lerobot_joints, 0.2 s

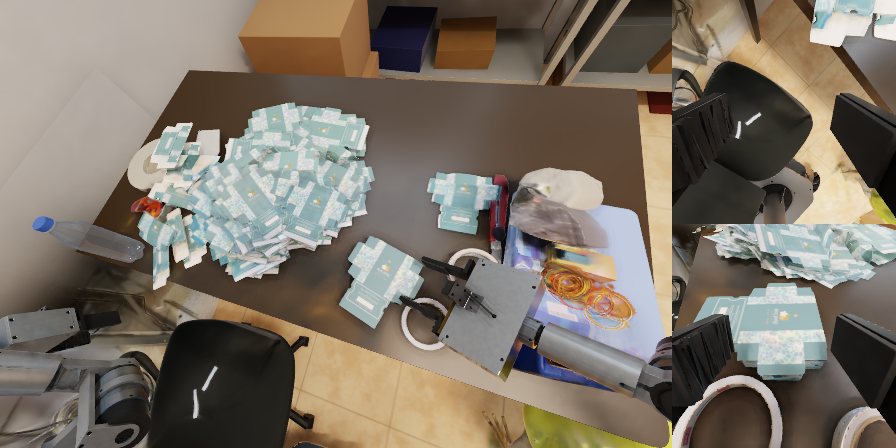R joints 0 19 46 -92 109 40 -43, 542 -176 83, 34 79 -52, 92 -40 0, 71. L joints -32 93 -114 -113 78 148 23, 350 446 105, 21 1 -98, 60 -79 12, 72. Camera 454 -132 579, 34 24 -91, 18 -97 -19
{"right_j1.pos": -0.2, "right_j2.pos": 18.6, "right_j3.pos": 45.6, "right_j4.pos": -92.2, "right_j5.pos": 109.1, "right_j6.pos": 39.9, "right_j7.pos": -42.9, "right_grip.pos": 99, "left_j1.pos": -32.4, "left_j2.pos": 92.8, "left_j3.pos": -114.2, "left_j4.pos": -112.9, "left_j5.pos": 78.0, "left_j6.pos": 148.2, "left_j7.pos": 23.2, "left_grip.pos": 100}

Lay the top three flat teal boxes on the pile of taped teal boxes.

{"right_j1.pos": -1.3, "right_j2.pos": 18.8, "right_j3.pos": 45.7, "right_j4.pos": -91.8, "right_j5.pos": 110.0, "right_j6.pos": 39.4, "right_j7.pos": -44.2, "right_grip.pos": 99, "left_j1.pos": -32.4, "left_j2.pos": 92.8, "left_j3.pos": -114.2, "left_j4.pos": -112.9, "left_j5.pos": 78.0, "left_j6.pos": 148.2, "left_j7.pos": 23.2, "left_grip.pos": 100}
